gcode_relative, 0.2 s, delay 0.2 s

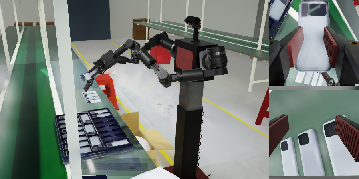R 690 -533 68, 61 35 -71, -21 -80 -57, 68. L 706 -86 347, 66 -42 -63, 31 -61 73, 32. Camera 1025 1675 871, -32 -88 -34, -94 34 0

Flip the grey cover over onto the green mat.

T1 G91 G1 X17.6 Y111.4 Z58.5 A25.4 B0.3 C1.2 S69.3
T2 G91 G1 X0.0 Y0.0 Z0.0 A0.0 B0.0 C0.0 S36.7
